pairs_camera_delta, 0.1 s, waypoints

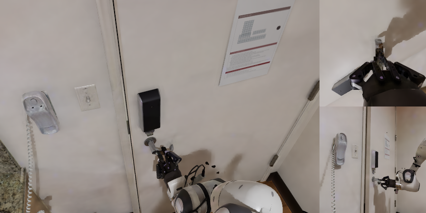R 9 189 1093, -34 -68 64, -57 70 43, 30. Camera 950, 0 -68 -73

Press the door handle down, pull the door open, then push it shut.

position x=-15 y=-27 z=+28 rotation rx=+0.4 ry=+2.0 rz=+2.0 grip=-12
